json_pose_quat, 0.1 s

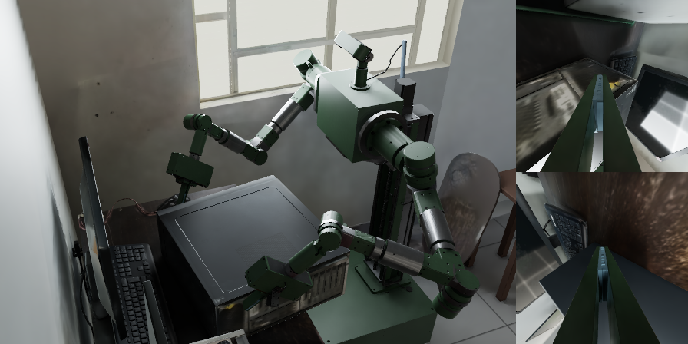R 624 -13 104, 48 53 -70, -77 -13 -63, 0. L 575 530 169, 62 -23 -75, 77 2 63, 0. Camera 871 1411 1201, -28 -78 -56, -94 34 0
{"right": {"position": [0.624, -0.013, 0.104], "rotation": [0.386, -0.752, 0.533, -0.045], "gripper": 0.000}, "left": {"position": [0.575, 0.530, 0.169], "rotation": [0.315, 0.684, 0.639, 0.158], "gripper": 0.000}}

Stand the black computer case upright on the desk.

{"right": {"position": [0.630, -0.001, 0.103], "rotation": [0.377, -0.757, 0.533, -0.028]}, "left": {"position": [0.577, 0.533, 0.156], "rotation": [0.316, 0.677, 0.645, 0.159]}}
